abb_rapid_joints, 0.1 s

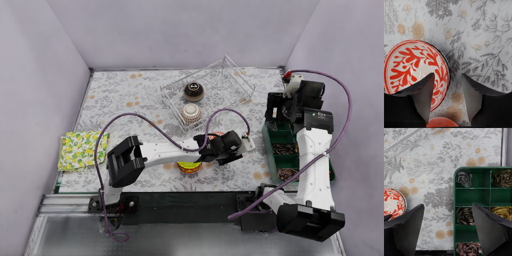R joints -13 64 70 -52 -10 -9, 284 -343 250, 71 1 -70, 1 -100 -1, 73. L joints -71 118 89 -23 -8 8, 196 -168 79, 34 -54 -77, -93 -30 -20, 41. Camera -127 -29 888, 48 1 -88, -1 -100 -1
T_ROB_R: MoveAbsJ [-12.7,63.8,70.5,-52.0,-10.0,-8.6], vmax, fine, tool0;
T_ROB_R: g_MoveTo 72.9;
T_ROB_L: MoveAbsJ [-71.0,117.5,89.0,-22.7,-7.8,8.1], vmax, fine, tool0;
T_ROB_L: g_MoveTo 41.3;

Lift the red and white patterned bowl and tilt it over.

T_ROB_R: g_MoveTo 73.6;
T_ROB_L: MoveAbsJ [-70.6,116.1,87.4,-20.9,-6.4,8.1], vmax, fine, tool0;
T_ROB_L: g_MoveTo 41.2;
